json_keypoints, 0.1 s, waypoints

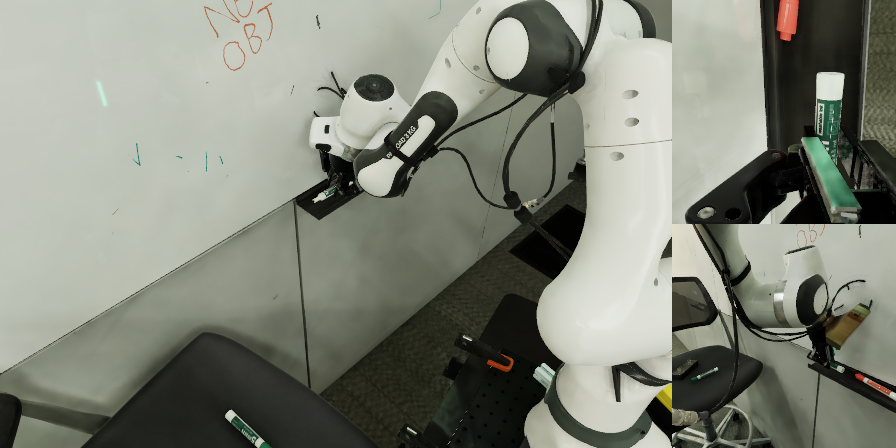R 630 -245 52, 34 -12 -93, -91 21 -36, 18. Camera 52 539 894, 42 -58 -70, -81 -59 0
{"arm": {"points": [588.8, -231.1, 164.1, 647.2, -249.2, 59.1, 612.4, -241.4, 45.3]}}

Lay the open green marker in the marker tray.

{"arm": {"points": [599.2, -234.6, 141.4, 651.3, -250.4, 34.0, 633.1, -246.8, 26.5]}}
